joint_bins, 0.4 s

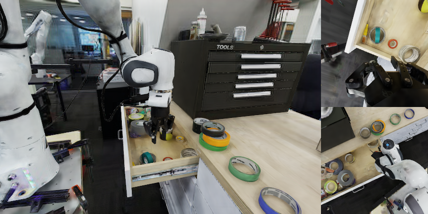R joints 4 6 -11 -149 4 154 68, 432 -55 27, -1 1 -100, 98 18 -1, 42. Camera 181 -546 380, 43 83 -36, 89 -45 2

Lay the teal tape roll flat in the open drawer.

134 141 138 118 138 150 134 128
